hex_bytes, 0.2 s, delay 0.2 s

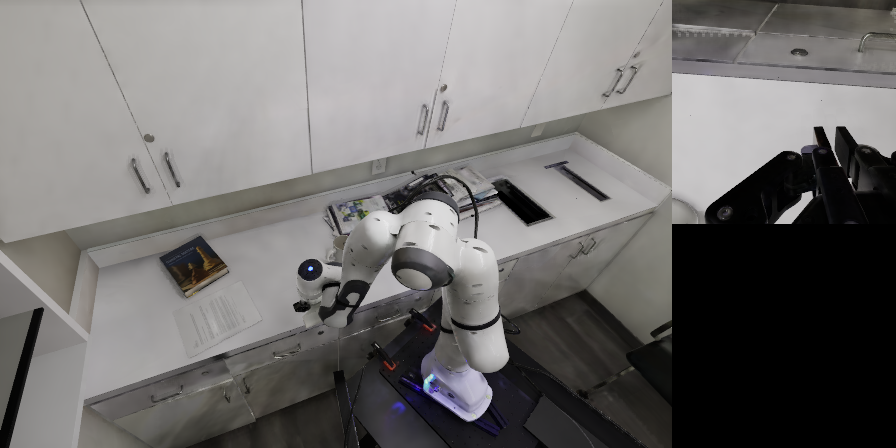R -88 1101 667, -4 97 23, -91 6 -41, 12. Camera 1185, 0 71 71, 100 0 0

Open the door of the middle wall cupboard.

75467266B7B47F07FBC18
